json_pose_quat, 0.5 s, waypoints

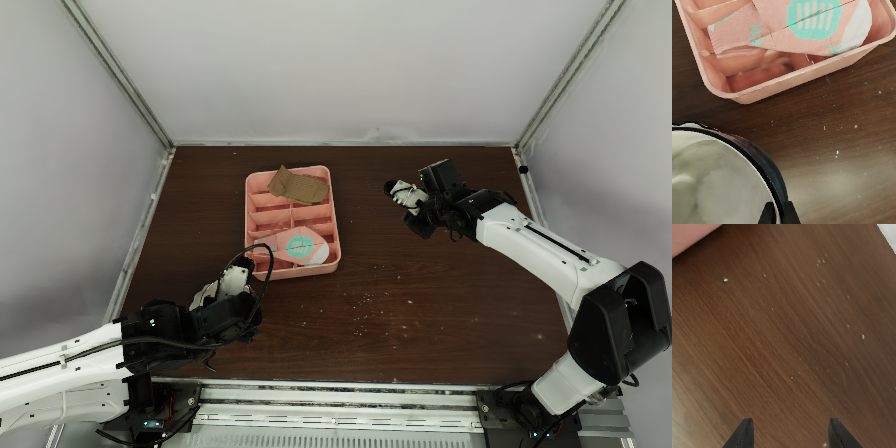R 411 -177 133, 48 26 -84, 77 -58 27, 45. L 175 179 159, 52 -15 -84, -24 -97 3, 6. Camera 2 -19 820, 48 3 -88, 2 -100 -2
{"right": {"position": [0.411, -0.177, 0.133], "rotation": [0.003, 0.842, 0.459, 0.283], "gripper": 0.045}, "left": {"position": [0.175, 0.179, 0.159], "rotation": [0.049, 0.952, -0.111, 0.280], "gripper": 0.006}}

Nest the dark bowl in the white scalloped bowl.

{"right": {"position": [0.411, -0.176, 0.133], "gripper": 0.046}, "left": {"position": [0.196, 0.234, 0.104], "rotation": [-0.013, 0.955, -0.096, 0.281], "gripper": 0.000}}
